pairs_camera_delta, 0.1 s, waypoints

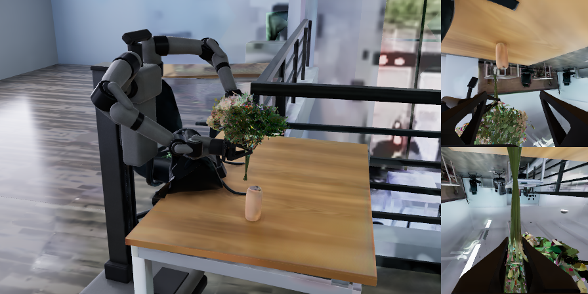R 99 11 1581, 99 10 -8, 11 -34 93, 21. L 112 -18 1808, 24 80 -55, 96 -10 26, 89. Camera 817, 0 -94 -34

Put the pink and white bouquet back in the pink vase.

R: position x=+12 y=+1 z=+2 rotation rx=+0.0 ry=-0.1 rz=-2.5 grip=-21 | L: position x=+0 y=+0 z=+0 rotation rx=+0.0 ry=+0.1 rz=-0.3 grip=+1
